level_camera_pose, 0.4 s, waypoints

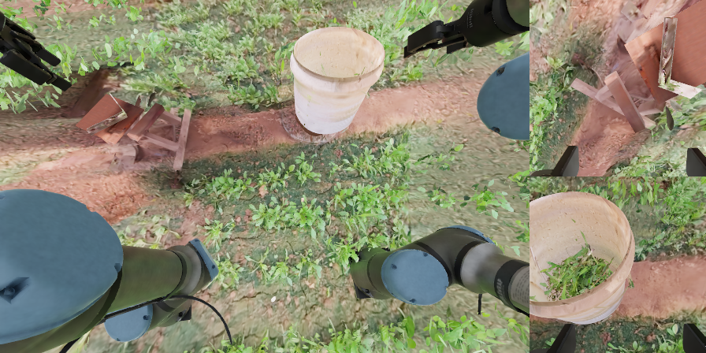R 330 333 411, -7 85 53, 99 1 10, 88. L -466 349 389, 19 97 12, -57 1 82, 87. Camera 775, -3 93 37, 100 3 0
R582583353493585553599501510088 L383587347519597512443501582087

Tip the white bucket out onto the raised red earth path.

R581599393494585552599501510088 L383587347518598512443500582088
